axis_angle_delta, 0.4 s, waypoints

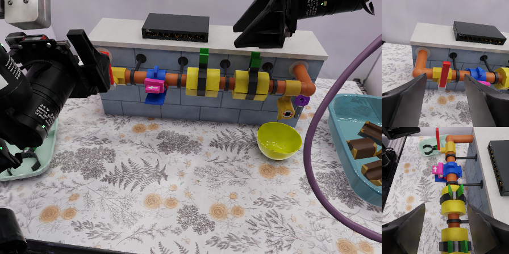R 358 -44 323, -4 97 -22, 100 4 -2, 63. L 268 216 292, 99 2 13, 0 -99 15, 56. Camera -113 2 519, 72 5 -69, 11 -99 4

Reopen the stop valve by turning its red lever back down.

right position: 0.0 0.0 0.0; rotation: -0.46 0.50 -0.73 0.3; gripper: 6.4
left position: 1.9 -0.2 -3.7; rotation: 0.67 0.71 0.20 10.3; gripper: 5.6
